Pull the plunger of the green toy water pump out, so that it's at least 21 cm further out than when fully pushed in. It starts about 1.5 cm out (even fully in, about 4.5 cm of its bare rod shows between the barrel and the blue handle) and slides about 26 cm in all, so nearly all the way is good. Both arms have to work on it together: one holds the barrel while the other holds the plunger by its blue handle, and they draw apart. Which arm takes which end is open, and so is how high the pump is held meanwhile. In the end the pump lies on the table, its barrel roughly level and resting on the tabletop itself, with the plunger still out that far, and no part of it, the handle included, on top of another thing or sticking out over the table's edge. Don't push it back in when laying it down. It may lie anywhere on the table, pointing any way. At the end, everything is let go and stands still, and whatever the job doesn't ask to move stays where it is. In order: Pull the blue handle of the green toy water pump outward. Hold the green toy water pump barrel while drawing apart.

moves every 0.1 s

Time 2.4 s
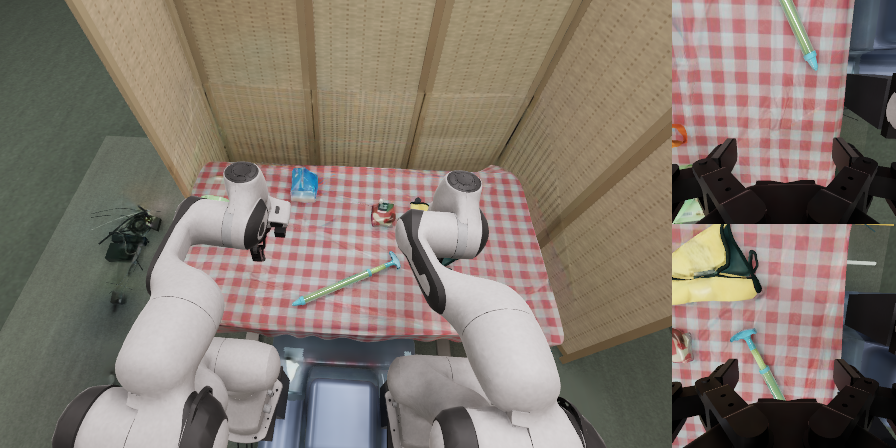C558 R567729366499600502499502400085e562638248 L454728371497600502496502400085e438640254

R486531518498492500500 L535528498499493499500
R487531518498493500494 L534528498498493498494
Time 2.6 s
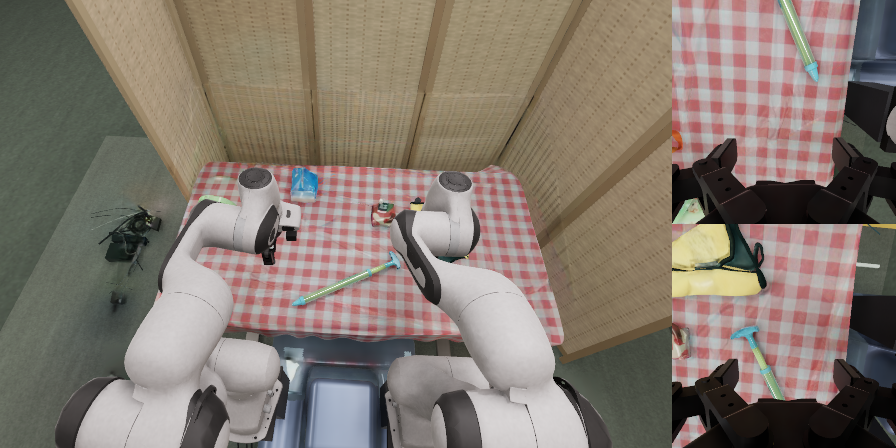C558 R565734369500600501502501400085e562636253 L459732371497600502500502400085e439640255

R487530519498492500494 L536529499499492498494
R485532522499491501494 L541532499499491498494
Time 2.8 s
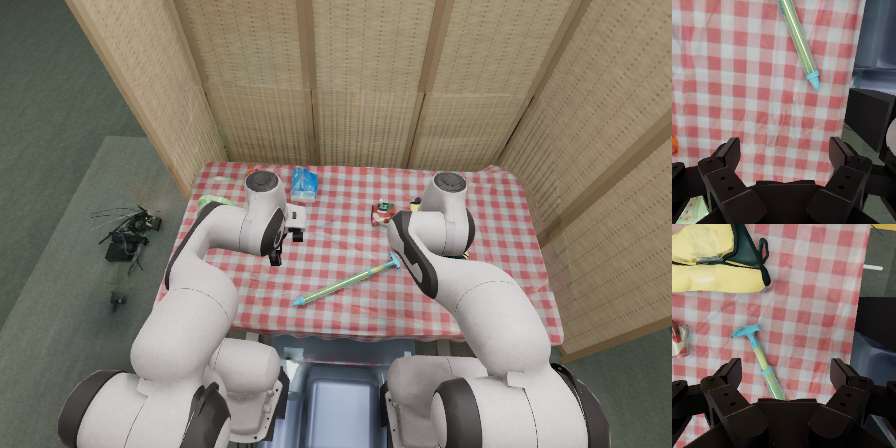C558 R564737371500600501505501400079e563635257 L463735371497600502503502400079e439639257

R484535523499490501500 L545536498499490498500
R483537524498490501500 L546538497498490498500
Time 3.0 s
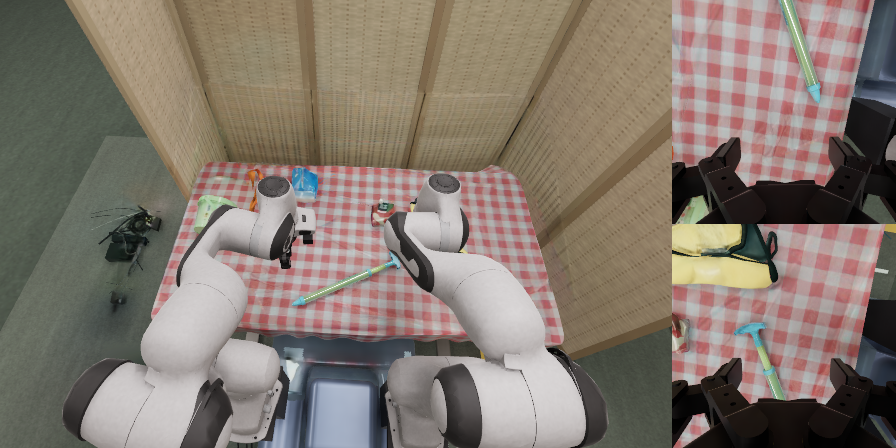C558 R562742374500600501510501400079e563634262 L469739371498600503508503400079e440638260

R483538524498490501500 L546539497498490498500
R486529519498493501500 L533529497498493498500
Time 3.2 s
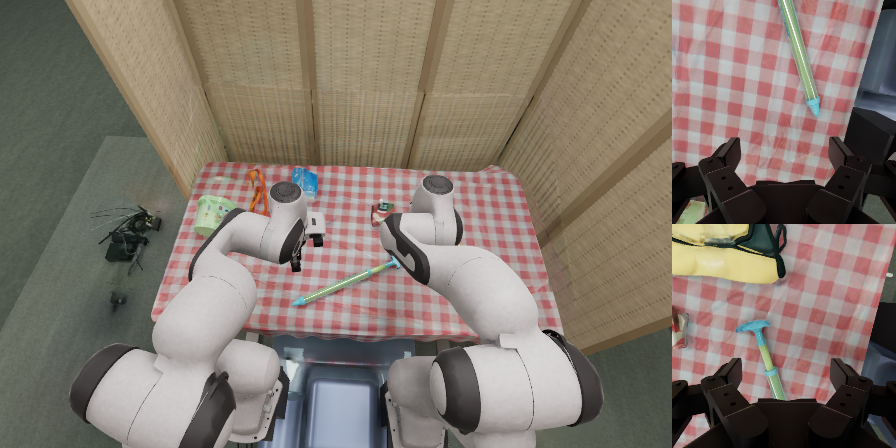C558 R561747377500600501514501401079e563633268 L475744370498600502512503401079e441637263

R487529519498493501500 L532530497498493498500
R487530520499492500500 L534532497498492498500
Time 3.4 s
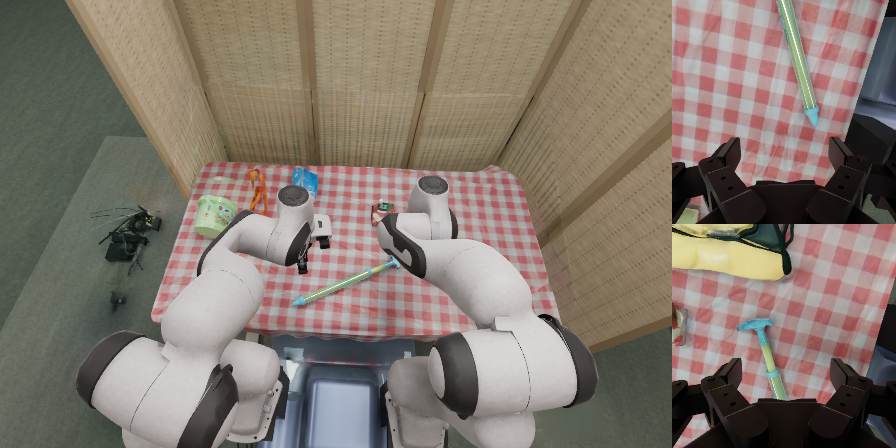C558 R559750379500600501517501401079e563632273 L479747370498600502515502401079e442636267

R486534521499491500500 L539536497498490498500
R485539521499490500493 L542541496498490498494
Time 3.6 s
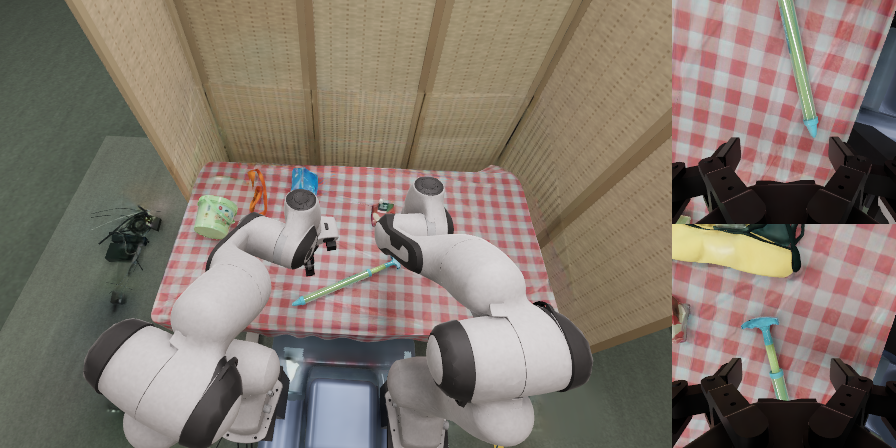C558 R558754381500600501520501402079e563632278 L483751370498600502520503402079e444635271

R486542521498490500493 L542544495498490498494
R487543521498490500493 L541545496498490498494
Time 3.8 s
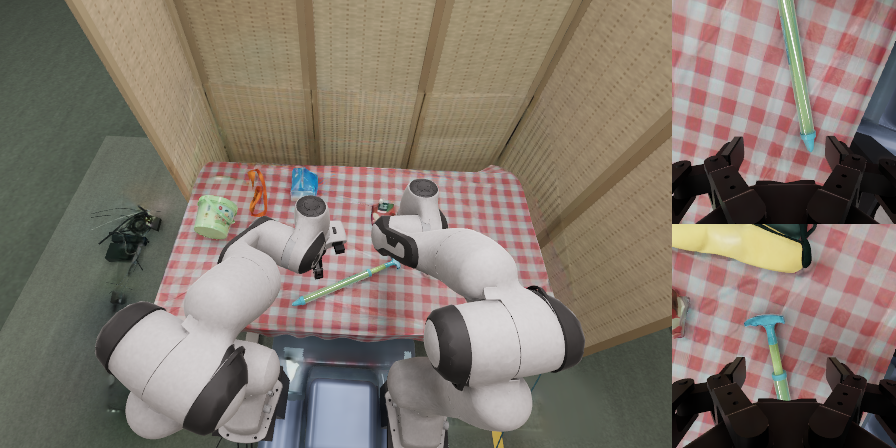C558 R556760384500600501525501403072e563633284 L489757370498600503524503403073e446634276

R489544519498490500500 L539547496497490498500
R490544518499490500500 L535546497497490498500
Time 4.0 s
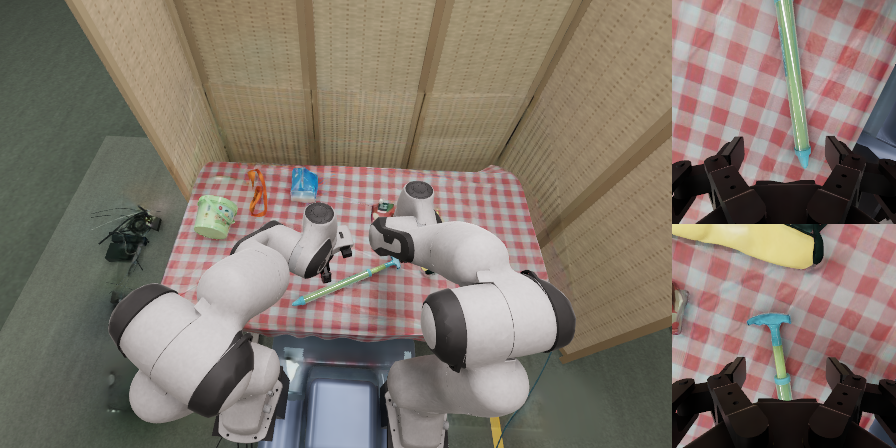C558 R555765386499600501529501404072e562633291 L494763368499600502529503404073e448633282

R492541515499490500500 L531544499497491498500
R493534512499492499500 L524536501498493499500
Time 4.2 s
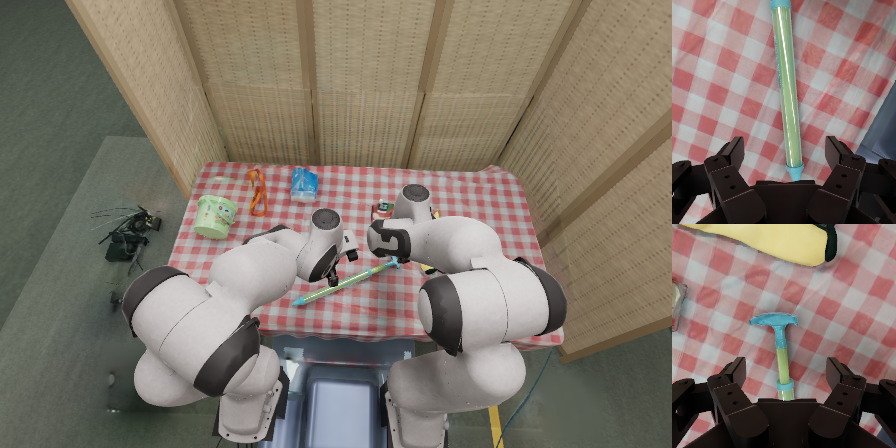C558 R554771388499600500532501405072e562634297 L498768368500600502533502406073e450633289

R495528509499493499500 L517532503498494500495
R496524508500493499500 L511528504498494500495
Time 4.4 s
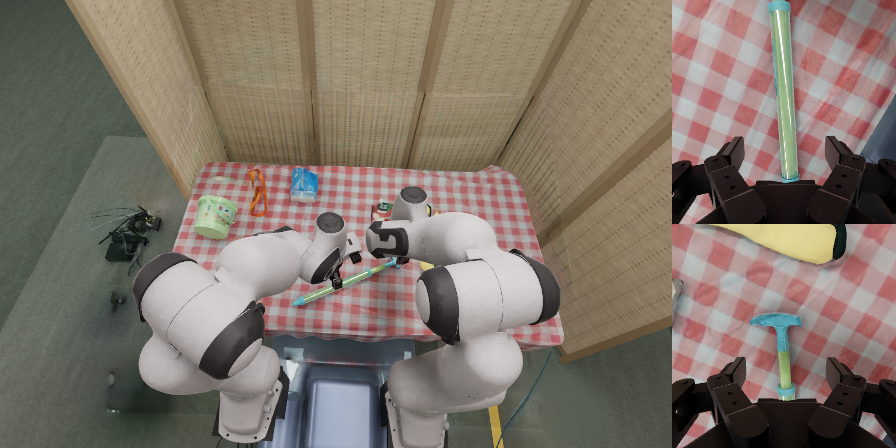C558 R553774389499600500534500406072e562635301 L500772367500600501536501407070e451633294

R497521506500494499500 L508525504499495500495
R497519505500494499500 L507522503499496500500
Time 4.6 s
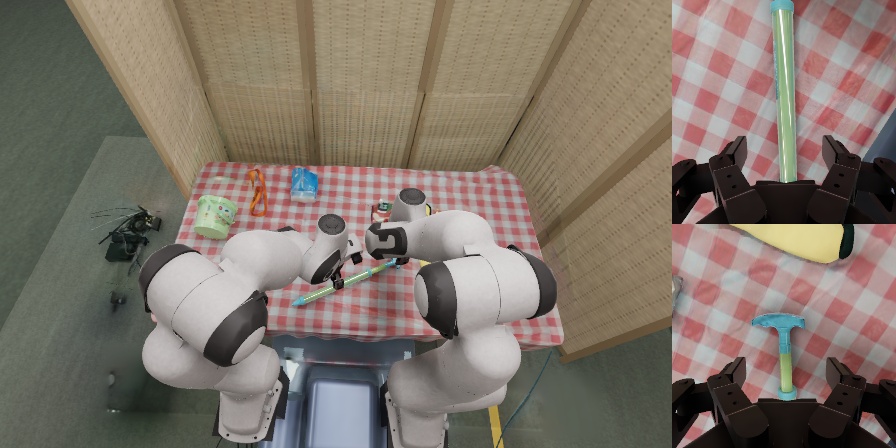C558 R553777389499600500536501407072e562636303 L501775368500600501538501407068e451634298

R498517504499495499500 L506519502499497500500
R498515504500495499500 L507517501
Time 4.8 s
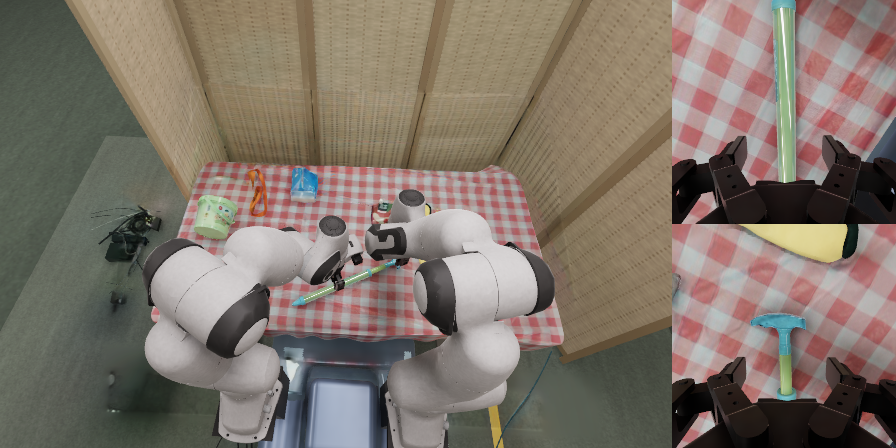C558 R553778389499600500537500407072e562637304 L501777368499600501539501408068e452634301

R498514504500495499500 L506516502499497499500
R498514504500496499500 L506516502
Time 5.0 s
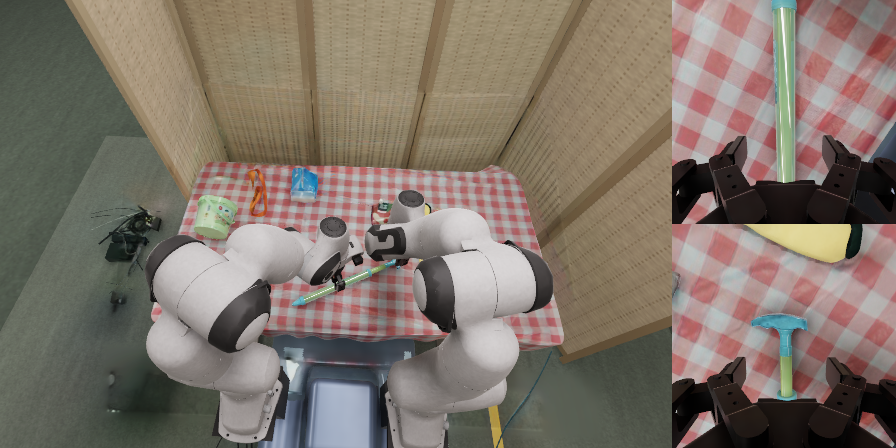C558 R553779390499600500538501408072e562637305 L501778368499600501540501408068e452634302

R498515504500496499500 L506516501
R498513504499496499500 L505514501
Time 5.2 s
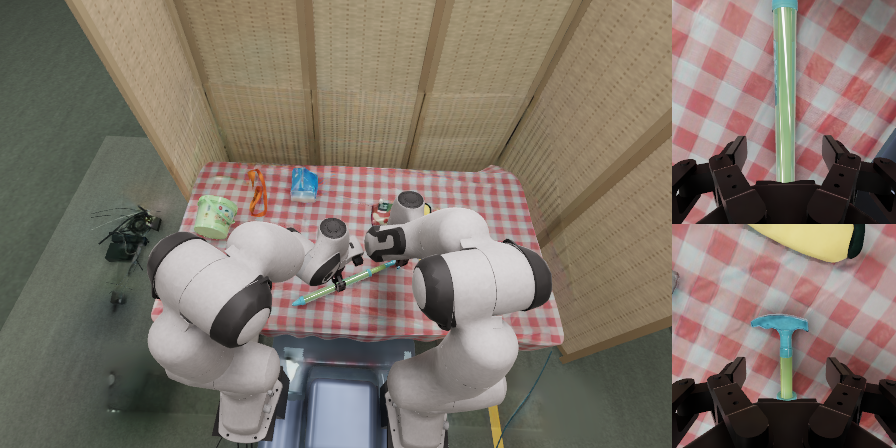C558 R553780390499600500539501408072e562637306 L502780368500600501541501409068e452635304

R498511503499496499500 L505511501
R498508503500497499500 L504508502
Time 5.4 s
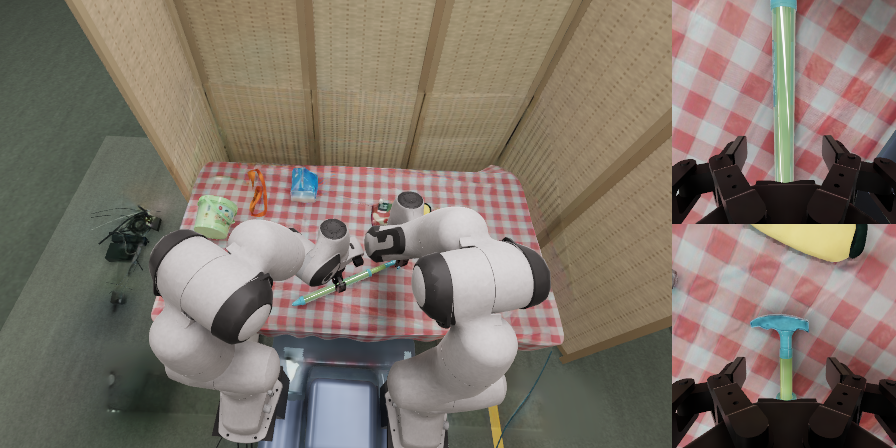C558 R553781390499600500539500408072e562638307 L502781368500600500541500409068e452635305

R498507503 L503506502
R498506503 L503506502
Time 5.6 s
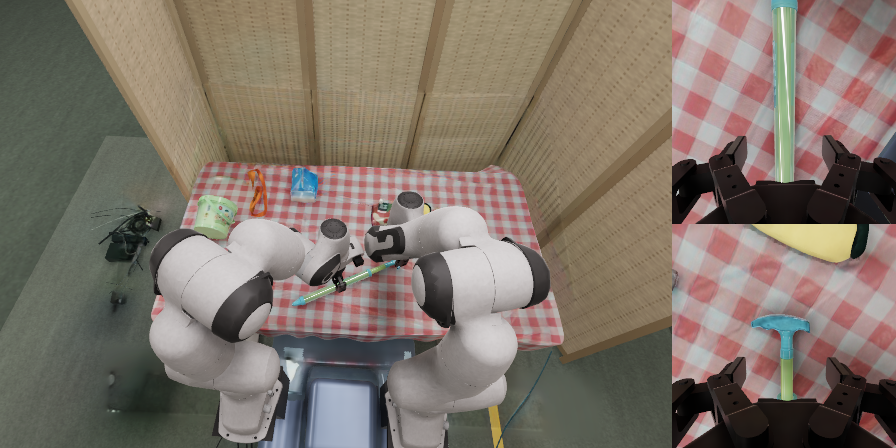C558 R553781390499600500540501408072e562638307 L502781368500600500541500409068e452635306

R498506502 L503505501
R498506502 L503504500
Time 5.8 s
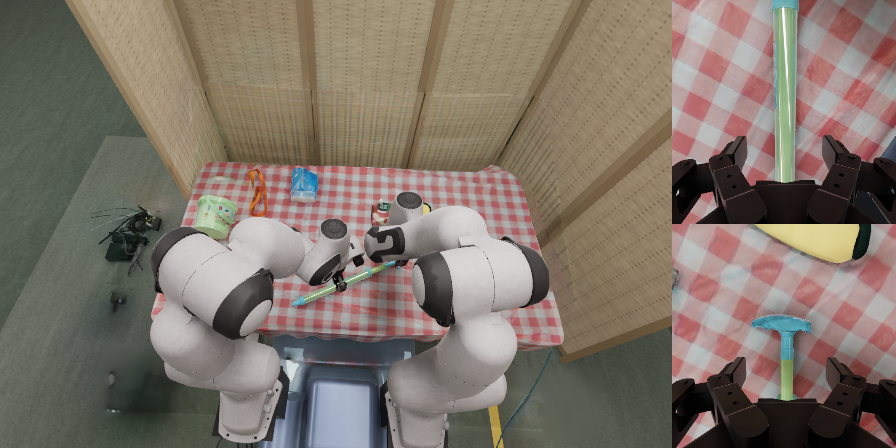C558 R553782390500600500541500409072e562638308 L503782368500600500541500409068e453635307

R498505502 L502503500
R499503502
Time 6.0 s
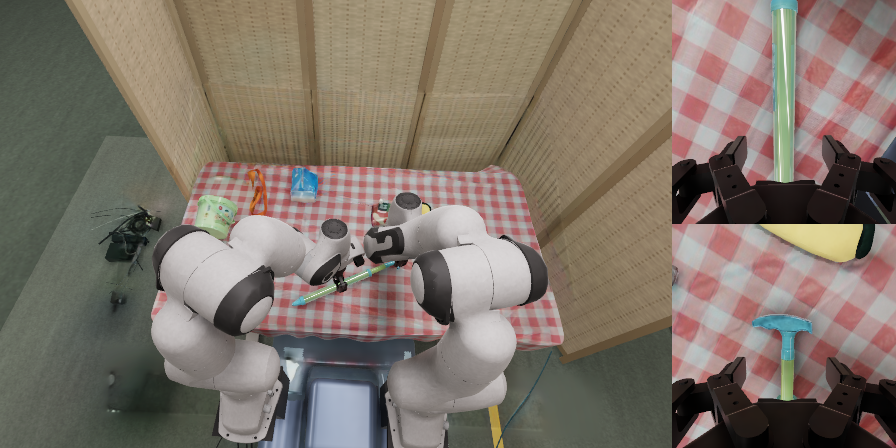C558 R552783390500600500542500409072e562638309 L503783368500600500541500409068e453636309

hold
hold
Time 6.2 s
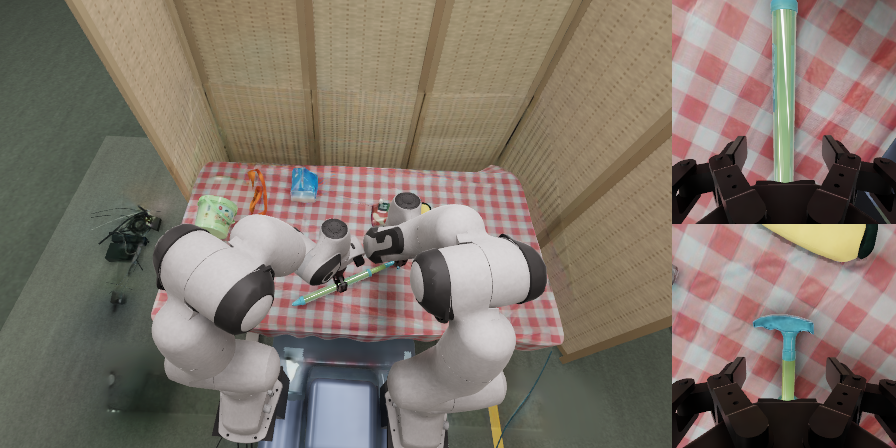C558 R552783391500600500542500409072e562639310 L503783368500600499541499409068e453636309

hold
hold
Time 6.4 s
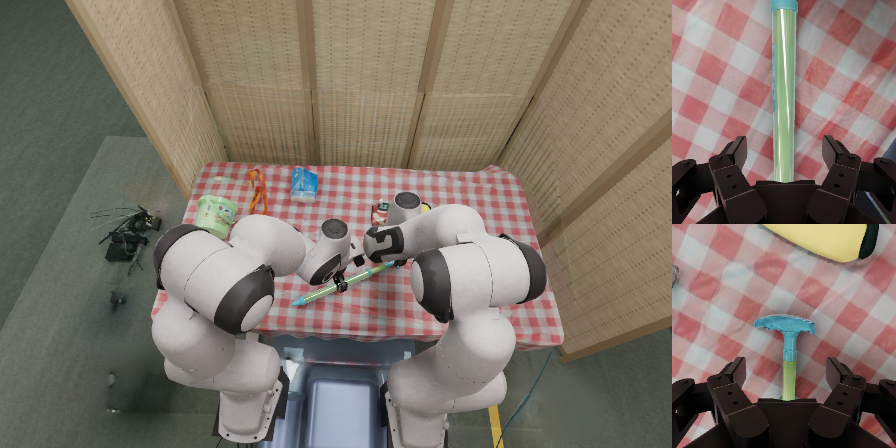C558 R552783391500600500542500409072e562639310 L503783368500600499541499409068e453636309

R501499499
R501499499
R501499499
R501499499
R501499499
R501499499
R501499499
R501499499
R501499499
R501499499
R501499499
R501499499
R501499499
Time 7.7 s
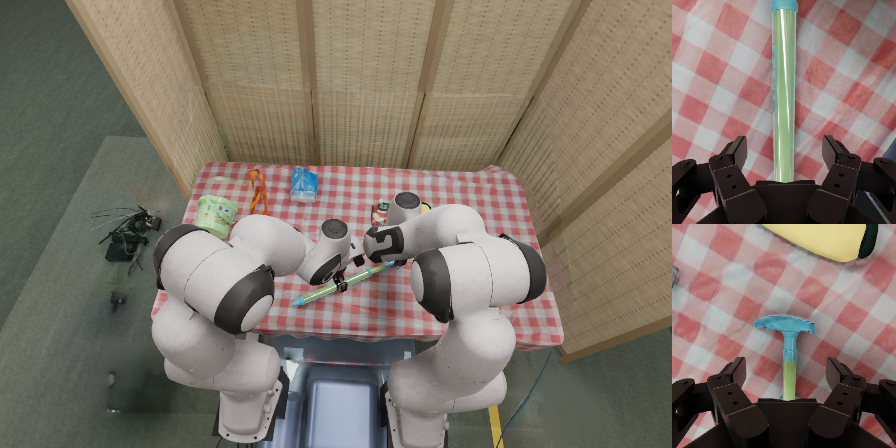C558 R552783391500600500541500409072e562639310 L503783368500600500541499409068e453636309

R499512496500500500490 L498512500
R497522494500501500490 L497522499
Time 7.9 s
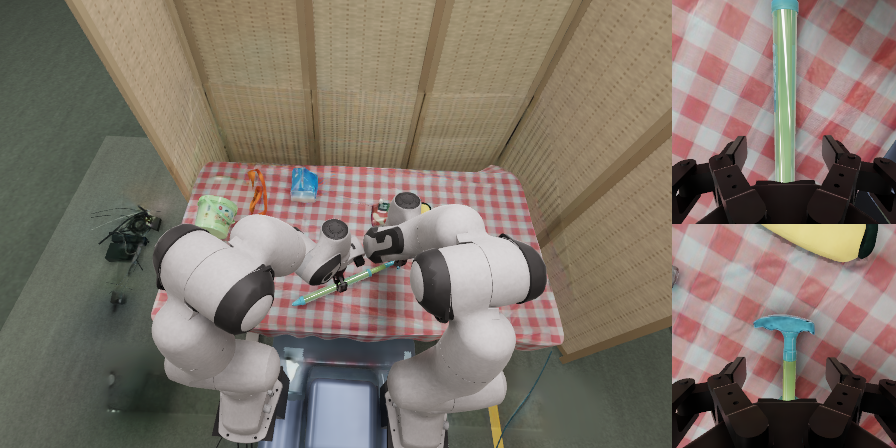C558 R552784391500600500541500409067e562639310 L503783369500600501541501409068e453636309

R496524494500501500490 L497525499
R496530495499501500493 L498531497498500499494
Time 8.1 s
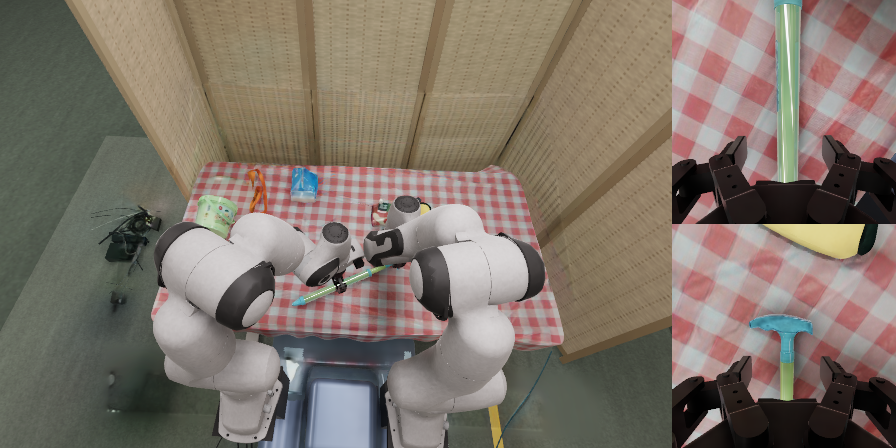C558 R552786389500600501541500409062e561639311 L502785369499600503540503409068e453636311

R496530497499501500493 L500533497497500499494
R496528499499500500493 L501532498497500499494
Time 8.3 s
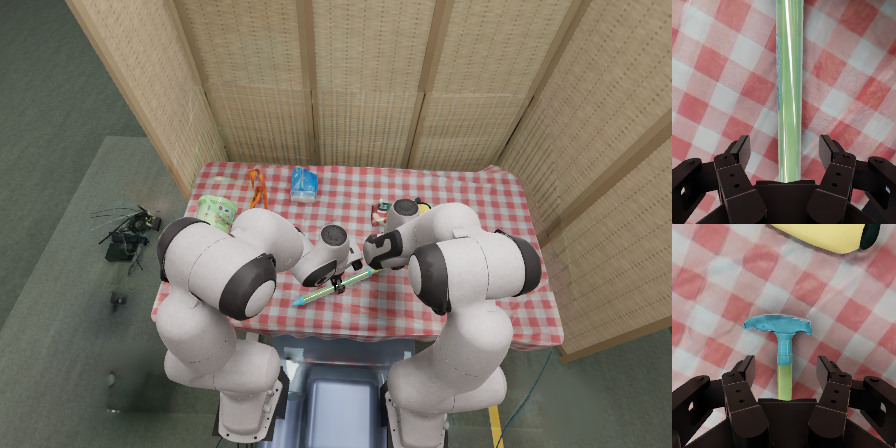C558 R552790389500600500540500408055e561641314 L501788369499600503540503408062e453638315

R496526500 L503529497497500498500
R496522501 L505525498497500499500
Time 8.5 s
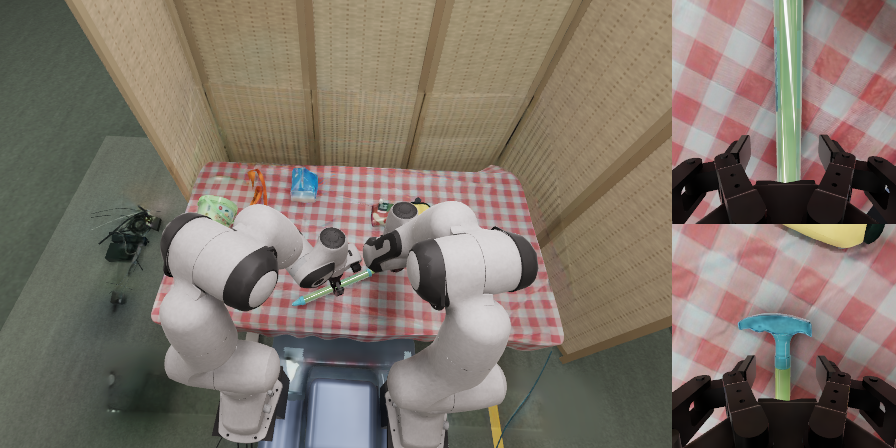C558 R552793388500600500540500409055e561642316 L501792368499600502540502408062e453639319

R498519503 L506522499
R499517504500501500500 L506520500
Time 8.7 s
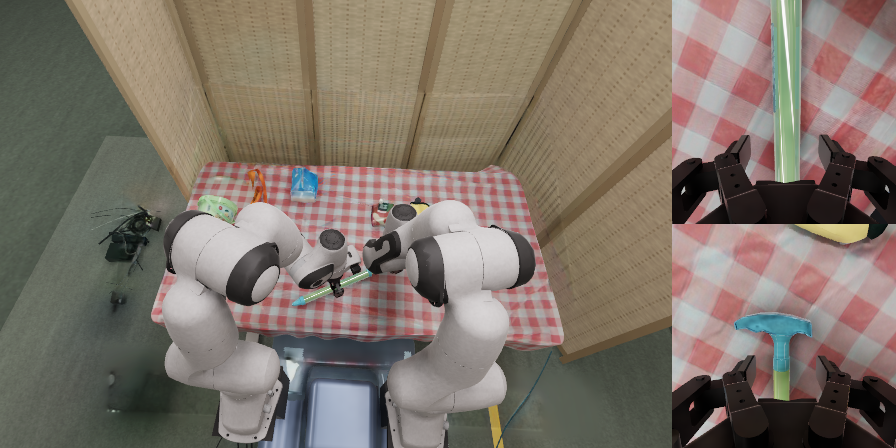C558 R552794388500600500540500409055e561642318 L501793368499600502540502408062e453640320

R500516505 L506519501
R501516506 L505519501
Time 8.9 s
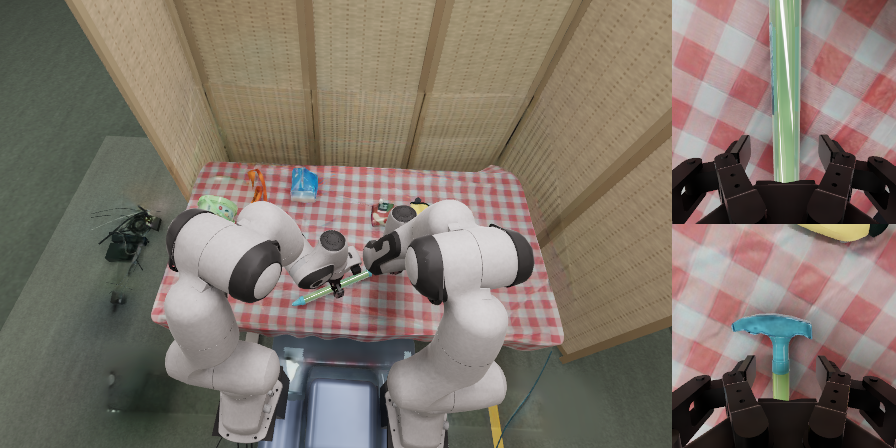C558 R552796388500600500540500408055e561643319 L501795368499600502540502408062e454640322

R501514506 L505518502
R500512506 L504516502
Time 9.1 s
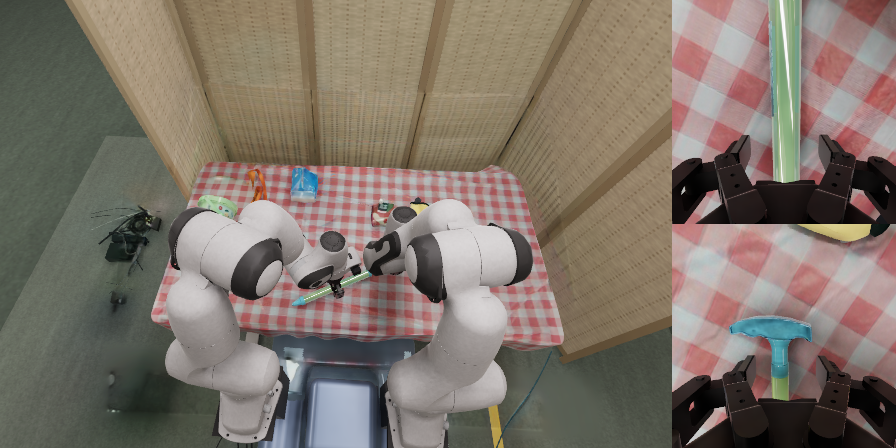C558 R552797388500600500540500408055e561644320 L501796368499600501540502408062e454641323

R499510506 L504513502
R498508506 L504511501
